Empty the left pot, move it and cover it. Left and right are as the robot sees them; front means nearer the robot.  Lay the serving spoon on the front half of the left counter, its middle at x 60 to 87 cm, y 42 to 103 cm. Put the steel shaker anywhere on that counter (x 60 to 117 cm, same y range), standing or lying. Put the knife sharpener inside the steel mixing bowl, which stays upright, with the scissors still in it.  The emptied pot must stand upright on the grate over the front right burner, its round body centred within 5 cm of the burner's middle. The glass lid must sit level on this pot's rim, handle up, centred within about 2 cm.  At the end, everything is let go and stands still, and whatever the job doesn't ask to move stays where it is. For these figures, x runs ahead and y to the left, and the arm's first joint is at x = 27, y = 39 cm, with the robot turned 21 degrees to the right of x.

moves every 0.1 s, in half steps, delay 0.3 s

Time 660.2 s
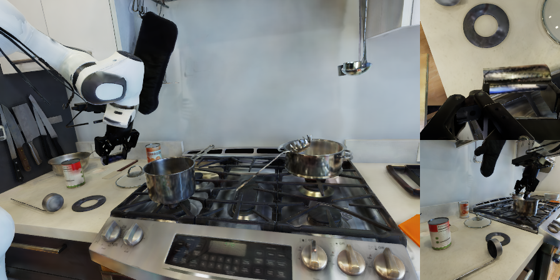C515 R413567447463590523562505578062e384470330

R452578489506486492490
R458582495507490495490
R466586501509492496490
R471592504509494496490
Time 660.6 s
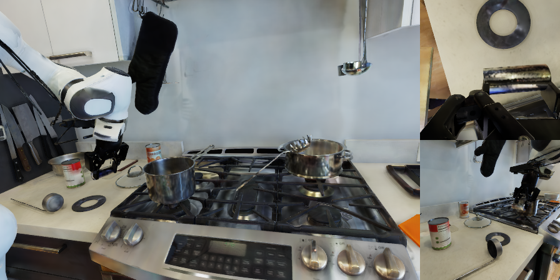C515 R406577444465591519557505582062e384470330

R478588505508496497490
R483580507508496497490
R487566507508496497490
R491544509508496497490
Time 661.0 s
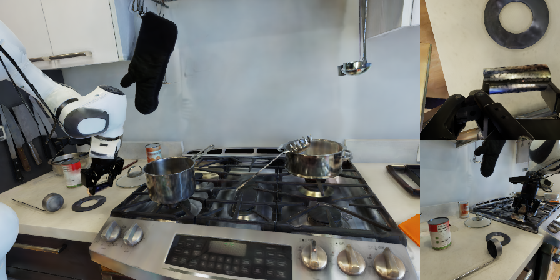C515 R401591443465592519555504584062e386470335

R492534507506498496490
R492528507508498497490
R492526507509498496490
R492524507509498496490
